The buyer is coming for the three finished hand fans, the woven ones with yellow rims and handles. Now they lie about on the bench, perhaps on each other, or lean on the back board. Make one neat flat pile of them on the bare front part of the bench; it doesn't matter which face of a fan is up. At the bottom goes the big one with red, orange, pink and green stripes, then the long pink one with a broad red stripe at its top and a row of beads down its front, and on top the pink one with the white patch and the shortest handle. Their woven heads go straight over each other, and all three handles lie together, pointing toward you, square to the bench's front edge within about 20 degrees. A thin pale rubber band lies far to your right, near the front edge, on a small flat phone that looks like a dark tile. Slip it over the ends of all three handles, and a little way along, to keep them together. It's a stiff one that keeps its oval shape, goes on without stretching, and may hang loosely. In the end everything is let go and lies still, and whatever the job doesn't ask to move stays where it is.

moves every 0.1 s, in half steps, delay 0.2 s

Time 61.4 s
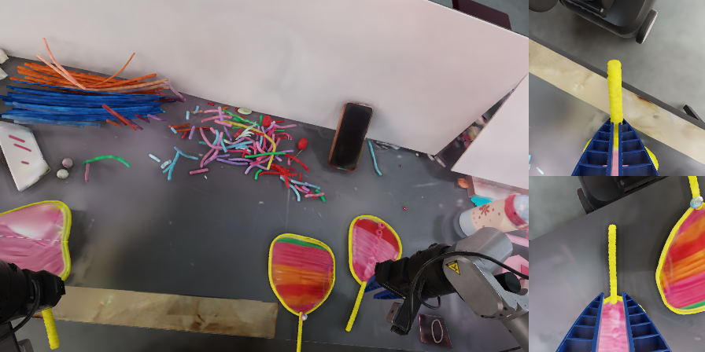C562 R631705272491599488411497545023e666618223 L467701261526597498410523464005e434589216

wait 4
R500508498
R500516498
R494534496e503494514
R492548495e501494518
R497540492
R498532494
R496518498500500500491
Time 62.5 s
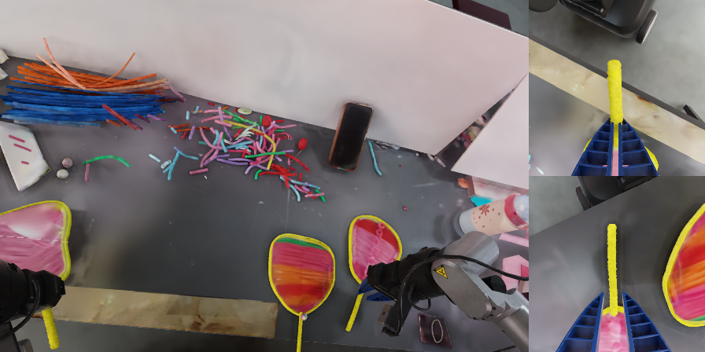C562 R631712271491599488411497545023e666617225 L467701261526597498410523464005e434589216

R496506498500500500491e507486513
R496500500500500502490e511480517
R502498500500498500494
R500500500500500500487
R498502500500500500490
